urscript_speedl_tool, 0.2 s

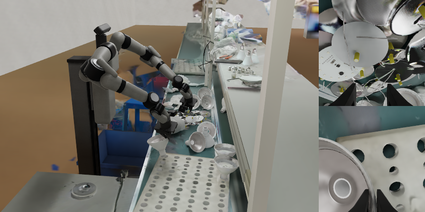R 45 712 1482, 16 92 36, 92 0 -39, 7. L 201 776 2055, 10 89 45, -86 -15 49, 27. Camera 879, 0 34 94, 100 0 0

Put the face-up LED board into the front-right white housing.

speedl(in_tool([-0.126, 0.062, -0.047, 0.29, 0.16, 0.36]), a=5) # right
rq_move(255) # right
speedl(in_tool([-0.010, -0.011, 0.022, -0.01, -0.05, 0.05]), a=5) # left
rq_move(178) # left
